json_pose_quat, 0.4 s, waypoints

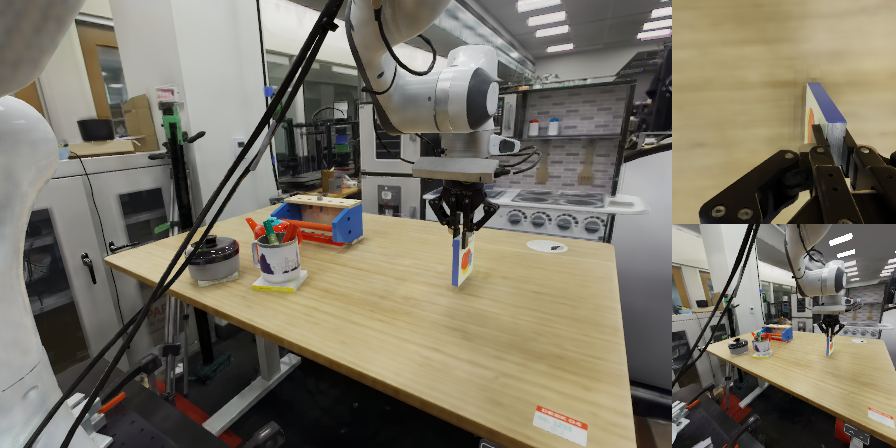R 647 -251 103, 4 3 -100, 8 100 3, 14. Camera -20 -415 348, 79 55 -29, 55 -83 -6
{"arm": {"position": [0.647, -0.251, 0.103], "rotation": [0.017, 0.040, 0.999, 0.015], "gripper": 0.014}}

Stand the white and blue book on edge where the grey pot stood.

{"arm": {"position": [0.647, -0.250, 0.096], "rotation": [0.027, 0.040, 0.999, 0.016], "gripper": 0.000}}
